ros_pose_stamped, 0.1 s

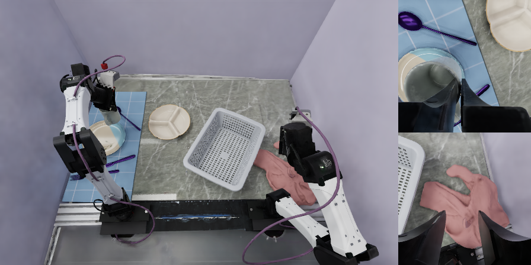R 180 -338 277, 74 -34 -58, -23 -94 26, 45. L 403 364 203, 47 -30 -83, -39 -91 11, 6. Camera -175 24 970, 50 -3 -86, -2 -100 2
right_pose: {position: {x: 0.1800, y: -0.3376, z: 0.2766}, orientation: {x: 0.887, y: -0.047, z: 0.426, w: 0.172}}
right_gripper: {position: 0.0454}
left_pose: {position: {x: 0.4026, y: 0.3644, z: 0.2026}, orientation: {x: 0.941, y: -0.177, z: 0.269, w: 0.108}}
left_gripper: {position: 0.0058}

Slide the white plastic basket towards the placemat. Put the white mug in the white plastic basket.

right_pose: {position: {x: 0.1941, y: -0.3380, z: 0.3183}, orientation: {x: 0.856, y: 0.011, z: 0.496, w: 0.142}}
right_gripper: {position: 0.0458}
left_pose: {position: {x: 0.3997, y: 0.3235, z: 0.2391}, orientation: {x: 0.895, y: -0.285, z: 0.324, w: 0.115}}
left_gripper: {position: 0.0000}
